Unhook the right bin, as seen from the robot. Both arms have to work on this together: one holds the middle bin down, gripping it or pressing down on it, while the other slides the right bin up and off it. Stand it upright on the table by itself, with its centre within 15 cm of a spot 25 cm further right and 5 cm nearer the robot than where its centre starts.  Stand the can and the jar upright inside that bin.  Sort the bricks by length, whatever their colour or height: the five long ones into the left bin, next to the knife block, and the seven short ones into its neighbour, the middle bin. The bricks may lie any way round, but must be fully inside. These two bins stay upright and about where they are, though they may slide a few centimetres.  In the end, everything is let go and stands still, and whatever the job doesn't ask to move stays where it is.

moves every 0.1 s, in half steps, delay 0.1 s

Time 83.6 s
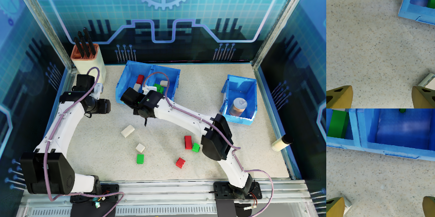C559 R484697365497586551600506496074 L430693367499590543600501502053

R517492377474494494500
R517494376475494492500
R520492381475496492500
R521504383474496490500
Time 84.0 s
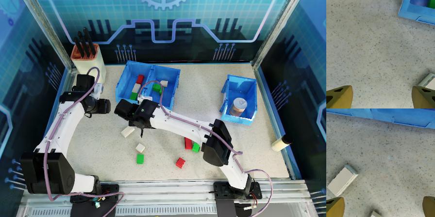C559 R480698350495589545600506499074 L430693367499590543600501502053

R524510387475498488500
R525518389475498486500
R523526389476498484500
R523534389475498481500
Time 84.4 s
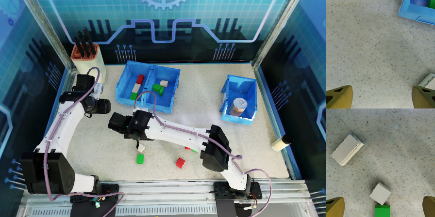C559 R476700337494592538600506501074 L430693367499590543600501502053

R523538393475498481500
R510544405477500487500
R499548416481502493500
R504548437484502491500
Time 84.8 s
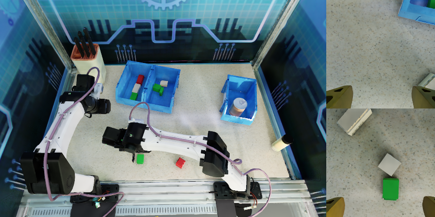C559 R472702324492594533600508502074 L430693367499590543600501502053

R513556451485502488500
R522560466488502487500
R527564470490500483500
R527560470490500483500
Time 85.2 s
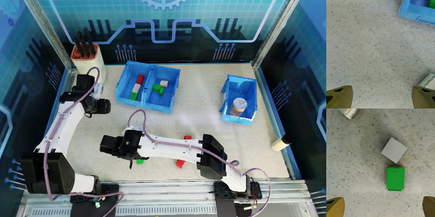C559 R472708321494595531600507500074 L430693367499590543600501502053

R525550469489498485500
R525544469491498486500
R526542472491498486500
R526542472491498486500
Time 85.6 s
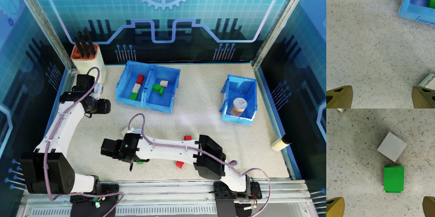C559 R472712320495595530600506500074 L430693367499590543600501502053

R528544472491498486500
R530542473491498486500
R530536473491498486500
R527530474491498486500
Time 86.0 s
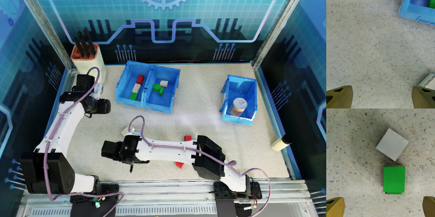C559 R472715319495595530600505500074 L430693367499590543600501502053

R527526474491498486500
R529524475491498486500
R529522477491498486500
R527520476492498488500
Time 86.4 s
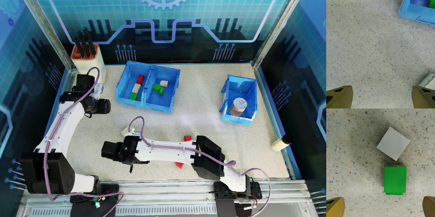C559 R471715319495596529600505500074 L430693367499590543600501502053

R526520478492498488500
R524514484494498489500
R516504493497500492500
R515500500499500493500
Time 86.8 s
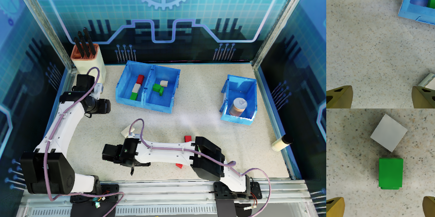C559 R473718316498597526600502501074 L430693367499590543600501502053

R513500501
R508500501
R504500501
hold
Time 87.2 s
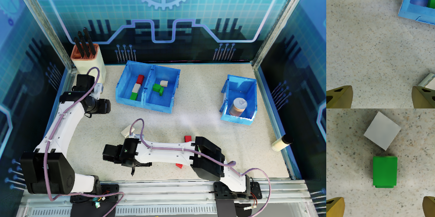C559 R475718316500597526600500501074 L430693367499590543600501502053

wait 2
R497498503
R497496503
R497496503
R497496501
R497496501
R497496501
R493524512500504504500 L502500501
R491552522500508506500 L502502501501500498500
R492574525500508506500
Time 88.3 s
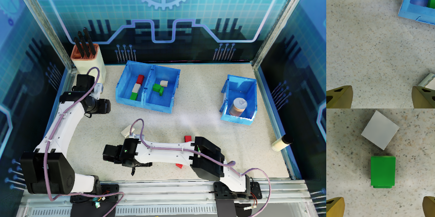C559 R475719316500597526600499501074 L430693367499590543600501502054

R498588532500510504500
R497576529500508504500
R493560523500506506500
R491544518501504507500
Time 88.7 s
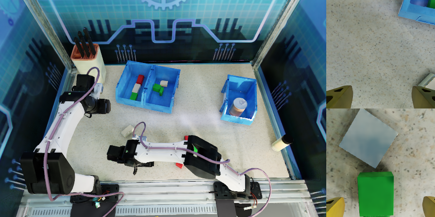C559 R477731319504597525600496498074 L430693367499590543600501502054

R494538515500502506500 L503500499500502500500
R496528511 L501500498
R501528509
R503528510
R503528510
R503528510499502502460
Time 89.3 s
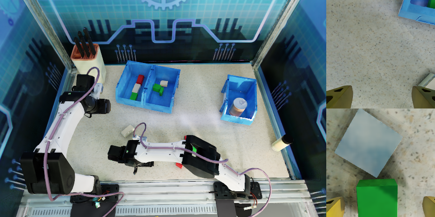C559 R477732319504597525600497498074 L430693367499590543600501502054

R503528510499502502460
R510526508498502499460
R510526506499502497465
R510526506499500497470
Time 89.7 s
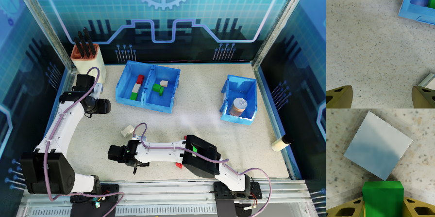C559 R475733320500597526600500497031 L430693367499590543600501502054

R511526504497500497470
R513526505498500495470
R507516499500498496490
R504504491501496498490
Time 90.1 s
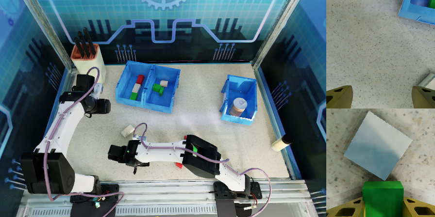C559 R475733320500597526600501497031 L430693367499590543600501501054

R506506491500496496490
R507508492
R515480495500498496490
R520452497498500495490
R523428513500502496490
R526404527501502498490
R517386550506502507490
R511376565512500513490
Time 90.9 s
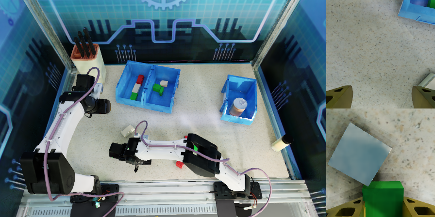C559 R479730323506597524600495495031 L430693367499590543600501501054

R505374573516500519490
R500378580519498523490
R498384585523498522490 L500498500
R497390589525498523490 L500496500
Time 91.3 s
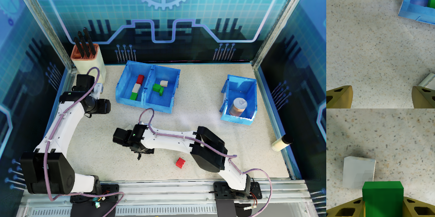C559 R482721334502596527600500492031 L430693367499590543600501501054

R497394594525498523490 L521504480497504501500
R496394595527498524490 L540510458495510502500
R495394593527500524490 L559516439491518501500
R492394590528500522490 L566516432490522498500
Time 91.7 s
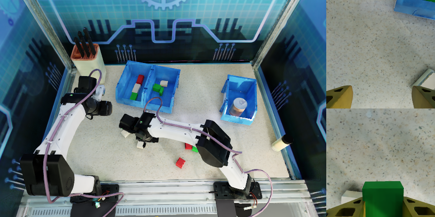C559 R486717346502595531599501490031 L435695363501591542600501495054

R486400574528498522490 L549514442488516497500
R489406577529498520490 L546520439487518499500
R495414584528498517490 L549522436487520499500
R500420597528500516490 L557526428487526501500
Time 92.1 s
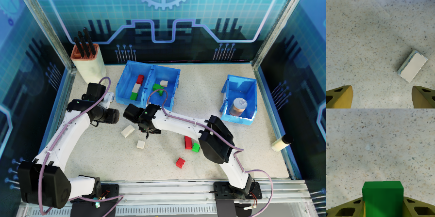C559 R488715355501594535599503489031 L443697356505592539599501484054

R502426604529502514490 L559524427487526501500
R501428606530502512490 L558526430487526501500
R500432603530502510490 L553530431486526503500
R500440603529502507490 L552530435490524504515
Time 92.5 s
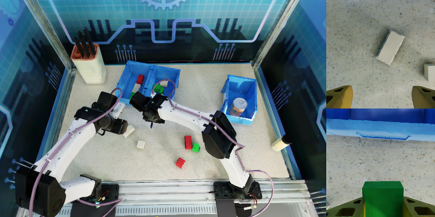C559 R492710369499591542599507486031 L453701346510594534595501468054

R502450602528502505490 L552528439491524505515
R502454593526500504490 L553528448494522504513
R500452586526498504490 L556526458496518500506
R496450580525498503490 L553528465497516501500
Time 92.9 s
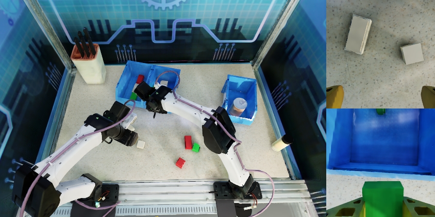C559 R496709381501588547599507485031 L462706337514595527587501452073

R492448574524498505490 L549526474500512500500
R492452568522498504490 L542524482500510500500
R493454560520498504490 L528528490
R491452555519500506490 L520530493499500504500
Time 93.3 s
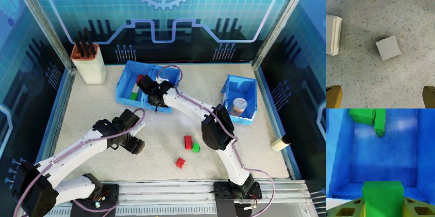C559 R497708389502586550599507485031 L469709332517595525582500443073

R489452549519500506490 L513530494
R489452543517500505490 L512526496499498504500
R490454541517500505490 L510524497
R493456540516500504490 L509524499499498504500
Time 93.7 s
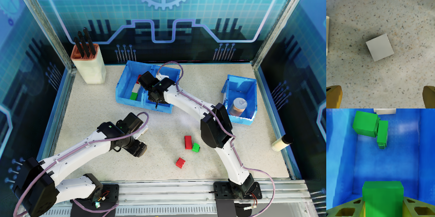C559 R496707393501585552599508486031 L471712330517596523581500442073

R496458537516500504490 L508526497
R497458535516500504490 L508524497
R495458528514500503490 L507518499
R492458525513500505490 L506512502
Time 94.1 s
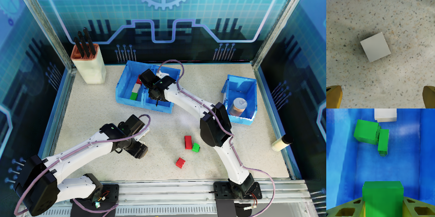C559 R497706396501585553599508485031 L472714329517596522581499441073

R489460522513500505490 L503510503500496504500
R493462519512500503490 L501510503499496504500
R493462519512500503490 L501508503
R493462517512500503490 L501506503
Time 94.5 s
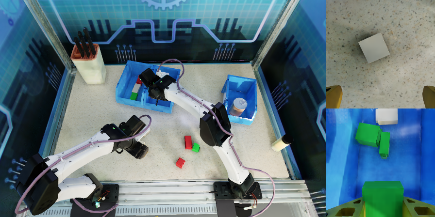C559 R496705397500584554598509486031 L472715329516596521581500441073

R497468512510500502490
R500478506506500500490
R498482506
R499484504
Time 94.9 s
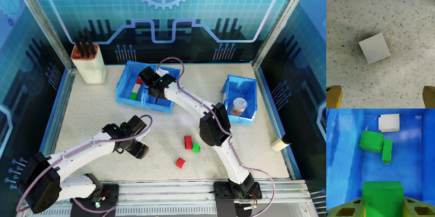C559 R496703398500582557599510486031 L472716329515596522582500442073

R497490501
hold
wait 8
R501516520 L509498514502494501500
R501534541497498503490 L517498528504486501500
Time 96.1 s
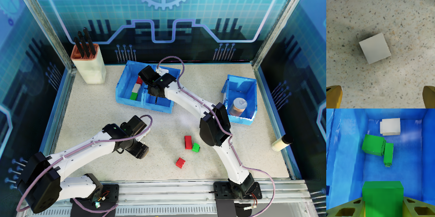C559 R496702399500582558598510486031 L472716329514597521582500443073

R495556550500498504490 L522494537504478500500
R488584551503498508490 L523486539508474497500
R487608533500498506490 L514498529508470497500
R484618519499496504490 L504512517505470498500
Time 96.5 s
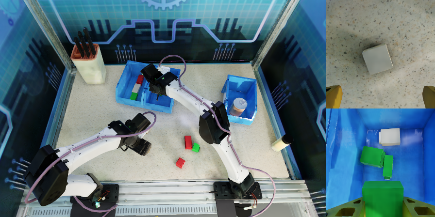C559 R497707405500580560598512485031 L474717334511597523587502451073

R484616517497496503490 L500522511503470499500
R490614515497496503490 L496528509502468501500
R492602514497496503490 L495532507500468500500
R497594512495496502490 L494534504500468500500
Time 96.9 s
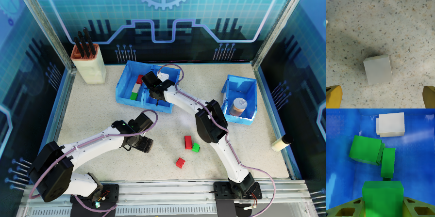C559 R497720406500581559598510485031 L475719336509596526593501464073

R498582510495498502490 L494536504502470501500
R499574508495498502490 L495538507502474501500
R499564502495498502514 L492542510500480500500
R498556499493496501513 L487542512500484500500
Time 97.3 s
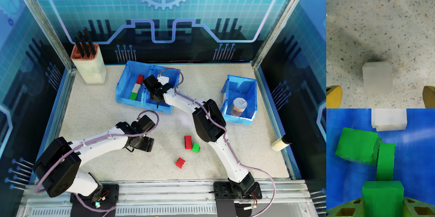C559 R497726407500581559598511485031 L476724337506596526597501475073

R501550496493496501512 L485540511500488500500
R502550494492498499500 L483536510500490500500
R500524478493496497500 L484530507499492502500
R495494464493496495500 L488526504
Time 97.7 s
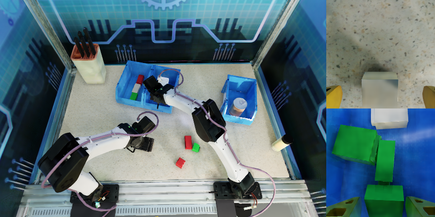C559 R497726407500581559598511486043 L475729338505596527598501478073

R492474450492494493500 L489524500
R496444445493496495500 L486524499
R494416444 L484524496
R500396446 L483522495497496503500
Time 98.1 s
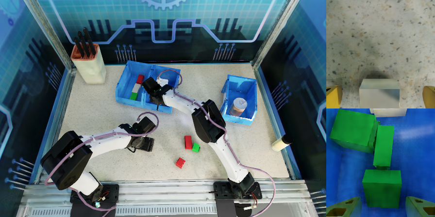C559 R496724402501583556599507488043 L476731339506596527598500478073

R508394452 L483518495497496503500
R520406450500506500500 L483514495497496503460
R530416447499506497500 L485512494497496503460
R542422448497508497505 L485512494496498505460
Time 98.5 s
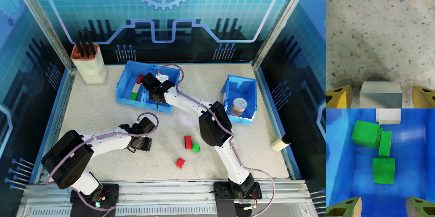C559 R497709397500582557599508488043 L475731339506596527598500479034

R553428448496510499505 L483512493496498505466
R570438455494512498526 L485512494497498503470
R580448461495516496523 L485512494497498503470
R585454459495514496514 L491506490497500503470
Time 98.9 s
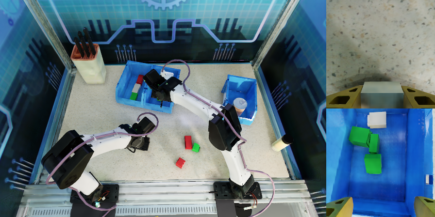C559 R504698391502582557599508485070 L475731339506596527598500479031

R592458459495516496500 L498498488499502504490
R592462457493514497500 L498500488
R586462457494512498500 L496500488
R585468454492512499500 L487502489496500505490
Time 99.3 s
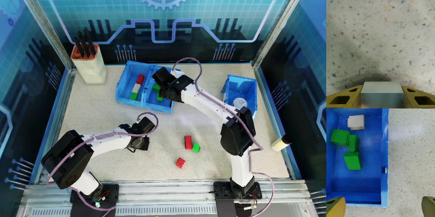C559 R516691386506583556598507480072 L475731339506596527598500479031

R585476450492510499500 L480504490493496506490
R583480449489510500500 L482486491496498505490
R581482448489508500500 L486468492
R578482449488508502500 L490458498494498504490
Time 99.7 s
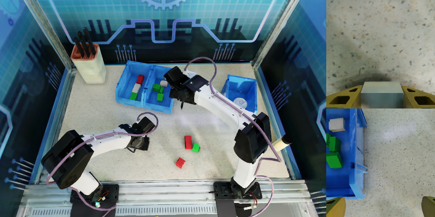C559 R528686381510583554597505475072 L475731339505596527598500479031

R579486448489508500500 L494450504495500502490
R580488446489506500500 L506448517496500500490
R577490447489506500500 L512454520
R554498457489502500500 L510466513496504500490
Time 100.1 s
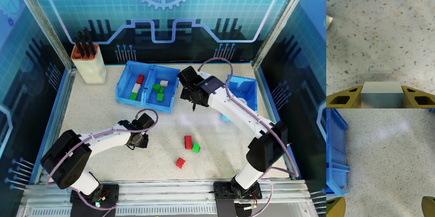C559 R541682375512584553595505469072 L474727342503597526598501482031

R548500461489500500500 L509472510495506502490
R543504463489500500500 L507476509495506502490
R545506462487500499500 L510472513496506500490
R535502467489500500500 L511474511496506500490
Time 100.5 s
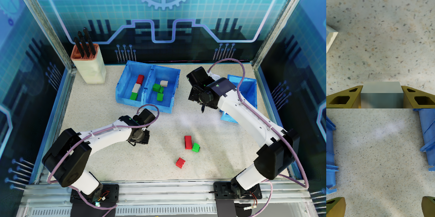C559 R548680372514585552594505467072 L475724344503597526598502483031

R529502471491498501500 L513474510498508499490
R526506474493498501500 L514476508500508500490
R527506476494498500500 L514474508501508498490
R523502479 L515472510501508498490
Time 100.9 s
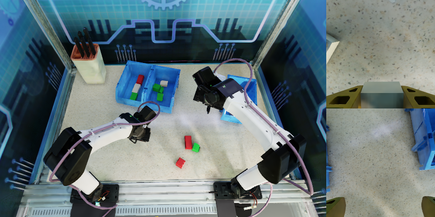C559 R552679370515585551594504466072 L476722346504596527598501482031

R520502482496500500500 L517472511503508499490
R520504482 L517474511503508499490
R521504480 L515476510503508499490
R516506481494498500500 L512478507503508499490
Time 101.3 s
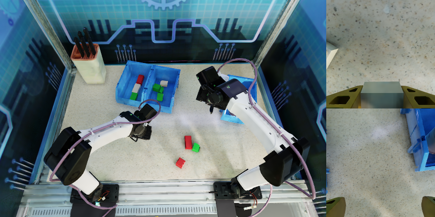C559 R554677370515584552594505465072 L478721348505596528598500481031

R512508481493498501500 L511480504502508501490
R507510481493498501500 L509482504500506500490
R507512481493498501500 L509482504500506500490
R506512481493498501500 L509482504500506500490
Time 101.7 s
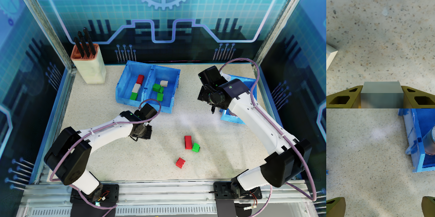C559 R555677370515584552594505465072 L478720348505596529598500481031

R505512483493498501500 L508482501500506500490
R503508486 L506486500
R501504492 L503492497
R500504494 L501496496
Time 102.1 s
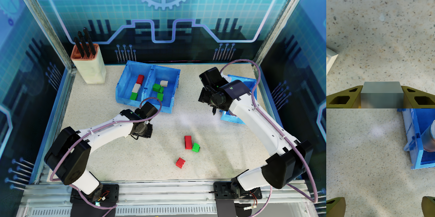C559 R556678368515585550594504466072 L479718349506596529598501479031

L501498496
hold
hold
hold
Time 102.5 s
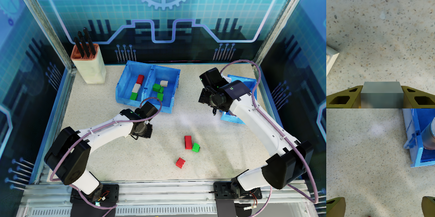C559 R555678368514586550594504466072 L479718349505596528598501479031

R526498484498502499500 L501498507497500501490
R551496469494504500500 L503500514495500502490
R572490460494506500500 L507492526
R576484459496506500500 L509490532497500501490
R571488464496504499500 L507488535
